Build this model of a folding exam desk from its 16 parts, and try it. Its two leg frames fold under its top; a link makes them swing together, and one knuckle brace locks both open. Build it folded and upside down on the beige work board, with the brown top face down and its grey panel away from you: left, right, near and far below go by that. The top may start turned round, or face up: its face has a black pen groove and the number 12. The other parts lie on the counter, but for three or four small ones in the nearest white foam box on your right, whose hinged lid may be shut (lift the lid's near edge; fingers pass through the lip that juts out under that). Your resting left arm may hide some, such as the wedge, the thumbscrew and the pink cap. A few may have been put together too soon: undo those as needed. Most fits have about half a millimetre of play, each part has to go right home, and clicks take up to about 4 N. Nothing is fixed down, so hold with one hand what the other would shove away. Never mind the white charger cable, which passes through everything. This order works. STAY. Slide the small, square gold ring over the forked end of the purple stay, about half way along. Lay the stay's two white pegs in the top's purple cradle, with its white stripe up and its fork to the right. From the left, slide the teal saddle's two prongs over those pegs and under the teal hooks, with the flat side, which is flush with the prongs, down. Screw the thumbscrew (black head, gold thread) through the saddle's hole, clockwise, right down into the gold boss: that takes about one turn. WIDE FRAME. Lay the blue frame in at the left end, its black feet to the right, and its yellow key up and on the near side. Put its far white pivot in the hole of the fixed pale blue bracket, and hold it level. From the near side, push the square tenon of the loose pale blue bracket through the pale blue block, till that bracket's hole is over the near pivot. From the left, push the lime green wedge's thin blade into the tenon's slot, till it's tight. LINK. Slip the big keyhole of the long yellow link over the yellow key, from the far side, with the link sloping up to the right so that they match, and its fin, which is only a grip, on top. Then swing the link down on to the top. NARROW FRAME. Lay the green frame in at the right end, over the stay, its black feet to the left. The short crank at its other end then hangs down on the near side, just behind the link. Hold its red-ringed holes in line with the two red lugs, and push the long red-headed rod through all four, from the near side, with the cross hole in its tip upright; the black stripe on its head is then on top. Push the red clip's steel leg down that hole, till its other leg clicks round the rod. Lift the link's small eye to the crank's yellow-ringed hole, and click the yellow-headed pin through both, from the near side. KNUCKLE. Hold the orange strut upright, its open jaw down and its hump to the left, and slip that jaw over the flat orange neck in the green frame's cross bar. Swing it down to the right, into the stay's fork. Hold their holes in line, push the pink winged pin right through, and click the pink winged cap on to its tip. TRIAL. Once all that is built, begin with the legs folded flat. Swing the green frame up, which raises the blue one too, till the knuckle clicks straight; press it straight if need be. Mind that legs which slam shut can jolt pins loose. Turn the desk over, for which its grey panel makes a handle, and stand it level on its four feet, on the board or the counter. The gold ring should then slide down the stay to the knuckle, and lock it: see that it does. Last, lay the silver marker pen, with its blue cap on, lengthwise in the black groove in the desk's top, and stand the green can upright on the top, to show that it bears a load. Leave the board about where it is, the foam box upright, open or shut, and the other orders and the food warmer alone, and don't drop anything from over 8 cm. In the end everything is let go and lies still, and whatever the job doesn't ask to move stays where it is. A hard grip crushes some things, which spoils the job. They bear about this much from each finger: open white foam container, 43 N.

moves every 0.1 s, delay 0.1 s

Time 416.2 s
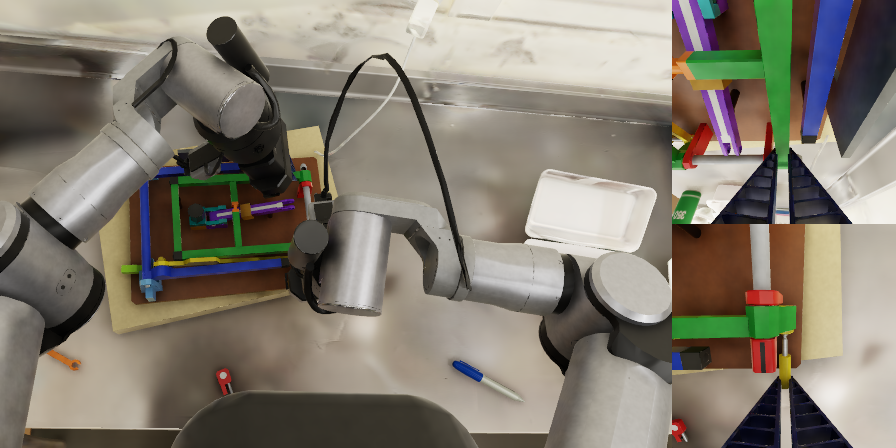C570 R524707295497599515599500516010e586629272 L510699336535594504486501599012e446633280

R500493502
R501492500
R501491500
R500494500
R500498500
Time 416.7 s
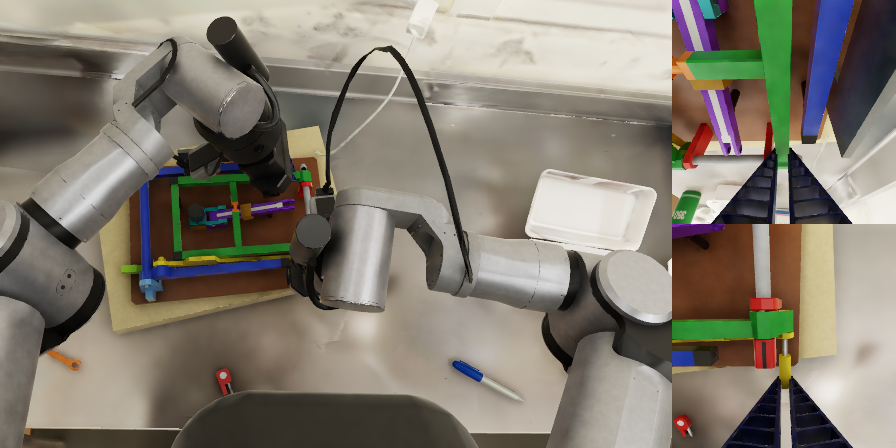C570 R524704295498599515599500516010e587627273 L510699336535594504486501599012e446633280

hold
hold
R500500500499501500490
R499500500499502500490
hold
hold
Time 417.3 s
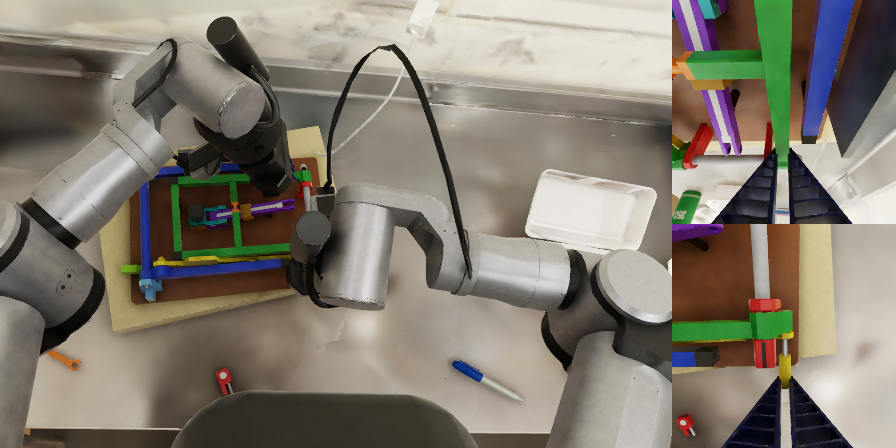C570 R524704295498599515599500514010e586627273 L510699336535594504486501599012e446633280

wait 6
R500500501
R500500502
R500500503
R499500503
R499500505
R499500507
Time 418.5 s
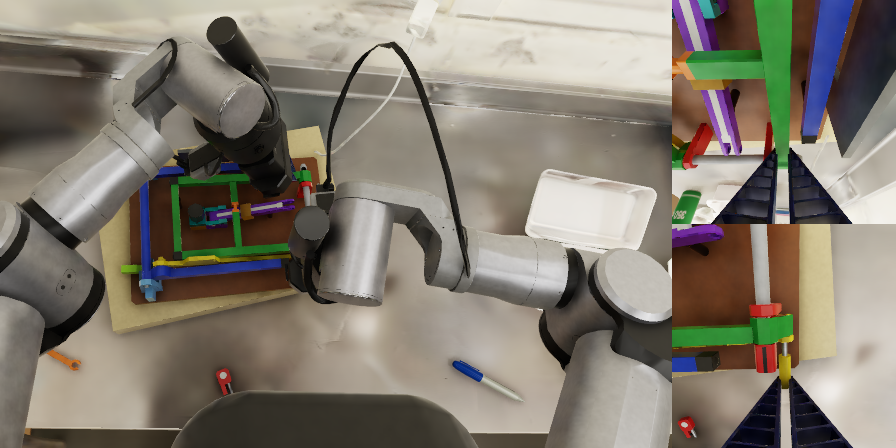C570 R524704297498599514599500514010e586627273 L511699336535594504486501599012e446633280

R499499507
R499499507
R499499508
R499499509
R499498510
